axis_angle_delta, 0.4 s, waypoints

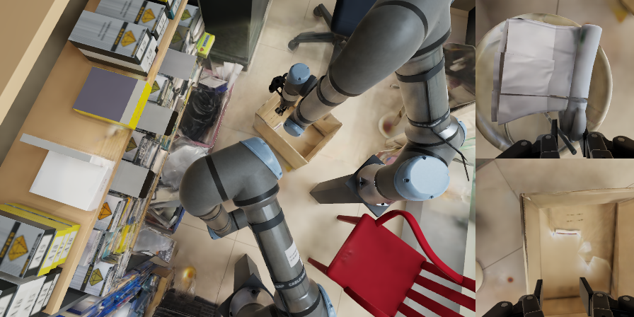R 468 -358 377, -3 -1 -100, 3 -100 1, 45. L 280 25 241, -13 -11 -99, -75 -64 17, 24. Camera 280 116 1410, 15 -14 -98, -67 -74 0

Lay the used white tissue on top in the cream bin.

right position: 0.0 0.0 0.0; rotation: 0.08 -0.01 -1.00 0.1; gripper: 4.5
left position: 0.1 0.3 -0.1; rotation: 0.01 -0.04 1.00 1.7; gripper: 5.8
